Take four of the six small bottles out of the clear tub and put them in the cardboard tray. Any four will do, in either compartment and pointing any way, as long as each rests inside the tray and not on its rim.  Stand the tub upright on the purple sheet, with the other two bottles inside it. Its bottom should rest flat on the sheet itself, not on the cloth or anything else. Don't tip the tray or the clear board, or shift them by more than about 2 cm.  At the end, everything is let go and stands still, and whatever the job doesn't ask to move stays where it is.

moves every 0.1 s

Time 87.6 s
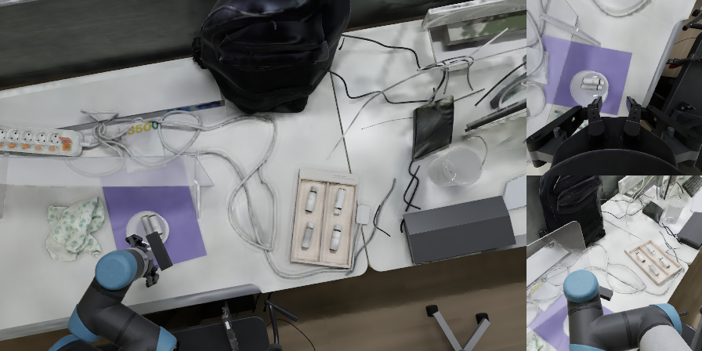C584 R424805226499600501543501410049

R509478486499500499521
R507484491500500499509
R504493497500500499506
R503496500
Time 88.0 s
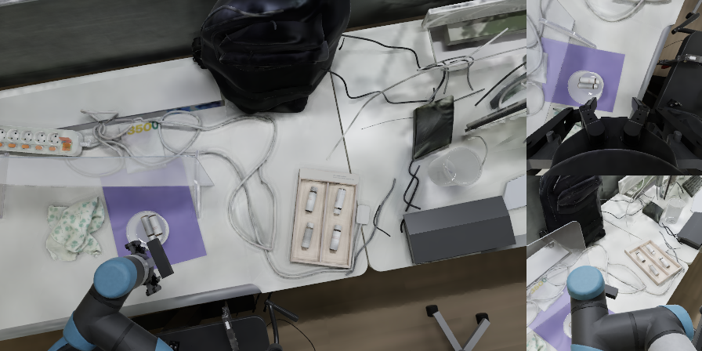C584 R426799222500600499544499410070

R502498501
R501498501
R501498501
hold
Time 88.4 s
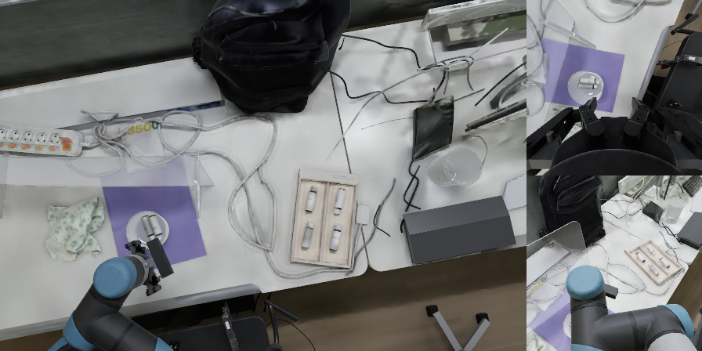C584 R426799222500600499544499410070

hold
hold
hold
hold
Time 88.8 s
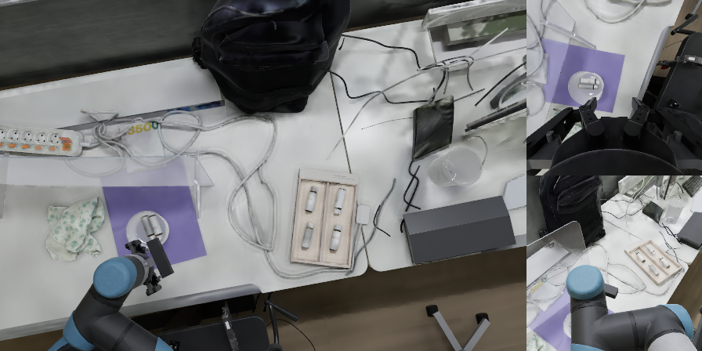C584 R426798222500600500544499410070

hold
hold
hold
hold
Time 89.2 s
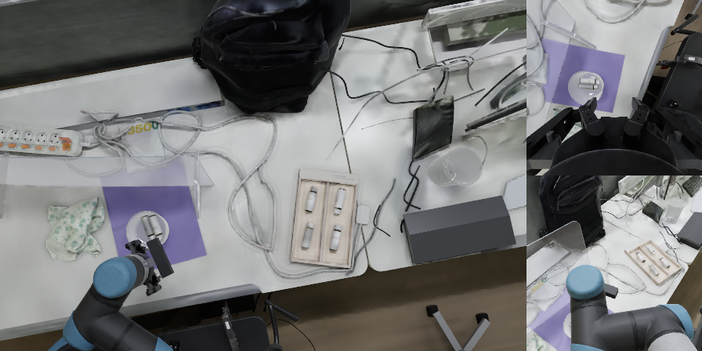C584 R426798222500600500544499410070

hold
hold
hold
hold
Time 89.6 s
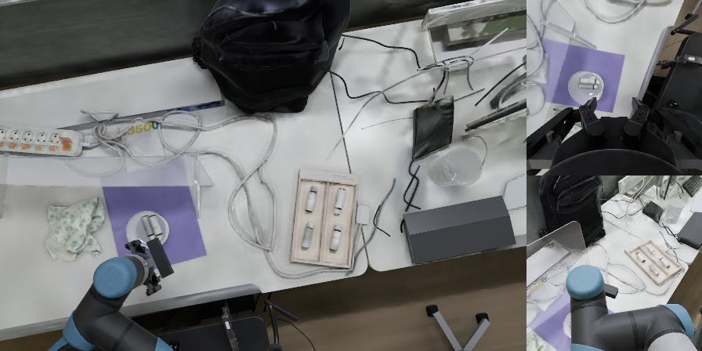C584 R426798222500600500544499410070

done
